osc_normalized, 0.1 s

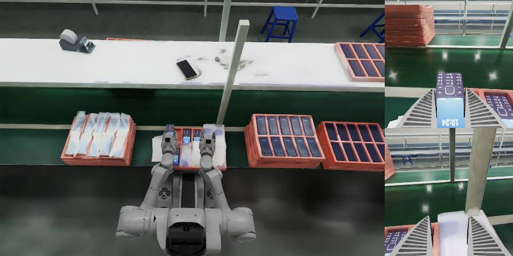R 603 -128 139, 90 -9 -42, -11 -99 -2, 69. L 626 134 98, 90 4 -44, 5 -100 1, 54. Camera -105 -15 1394, 51 0 -86, 1 -100 1

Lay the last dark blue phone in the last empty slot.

[0.000, 0.000, 0.000, 0.000, 0.000, 0.000, -0.19, -0.001, -0.035, -0.005, -0.002, 0.002, -0.014, 0.28]
